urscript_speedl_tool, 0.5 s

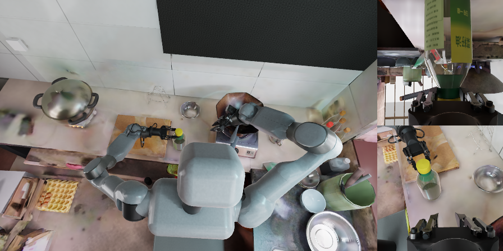R 145 1089 561, -49 86 17, 40 5 92, 36. L -60 1196 571, 99 17 -1, 1 0 100, 42. Camera 1368, 0 88 47, 100 0 0

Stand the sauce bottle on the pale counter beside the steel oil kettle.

speedl(in_tool([0.034, -0.017, 0.036, 0.06, 0.02, -0.11]), a=5) # right
rq_move(151) # right
speedl(in_tool([0.000, 0.000, 0.000, 0.00, 0.00, 0.00]), a=5) # left
rq_move(255) # left
